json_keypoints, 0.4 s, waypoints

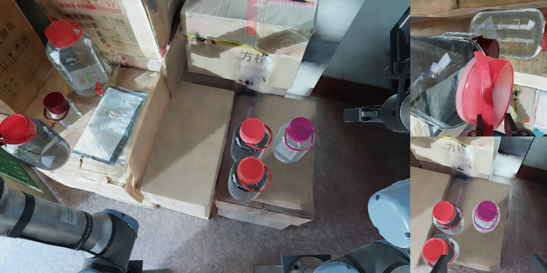R 372 -375 1273, 47 -1 -88, -1 -100 1, 87. L 464 715 1018, 70 -52 -49, 47 -17 86, 28. Camera 60 6 1832, 43 0 -90, -3 -100 -2
{"right": {"points": [315.9, -373.5, 1379.2, 373.0, -321.5, 1272.8, 371.4, -428.9, 1273.7]}, "left": {"points": [379.4, 777.1, 1076.1, 474.8, 710.4, 1038.4, 452.3, 718.7, 997.2]}}

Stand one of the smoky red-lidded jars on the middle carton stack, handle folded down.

{"left": {"points": [416.1, 728.1, 1130.6, 504.8, 697.0, 1052.3, 470.1, 710.1, 1022.4]}}
